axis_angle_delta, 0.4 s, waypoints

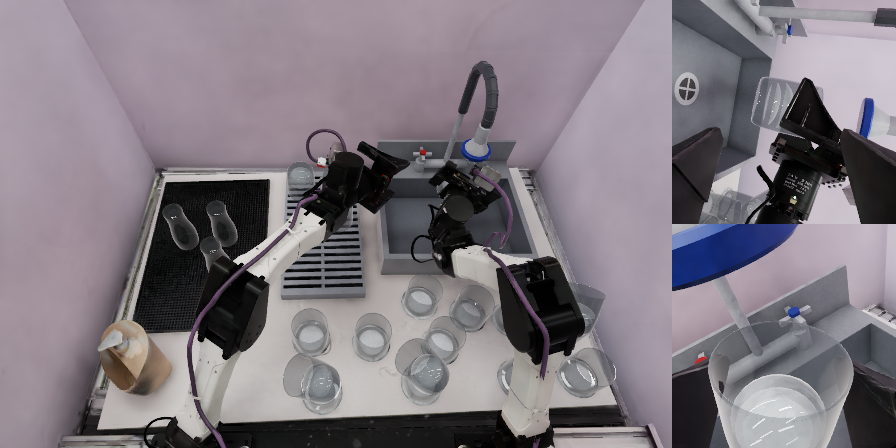R 562 -274 212, 86 -49 14, -43 -85 -29, 78. L 532 -99 236, 75 -59 -31, 18 -28 95, 85. Camera -85 46 934, 57 -1 -82, 0 -100 1

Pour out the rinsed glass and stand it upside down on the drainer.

right rotation: -0.89 -0.17 0.43 0.1; gripper: 3.7
left position: 0.0 0.1 0.9; rotation: -0.80 0.55 -0.25 23.2; gripper: 8.5
